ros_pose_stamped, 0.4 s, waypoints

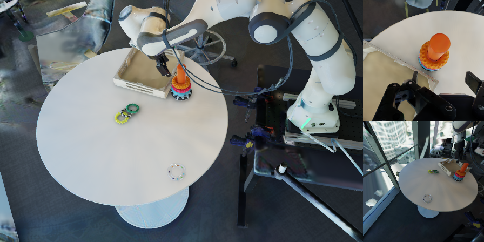R 632 -83 193, -40 -15 -90, -32 95 -1, 88. Camera 429 824 1166, 9 -54 -83, -99 -16 0
pose: {position: {x: 0.6322, y: -0.0825, z: 0.1931}, orientation: {x: 0.156, y: -0.963, z: 0.041, w: 0.214}}
gripper: {position: 0.0880}

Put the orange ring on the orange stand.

finished: true
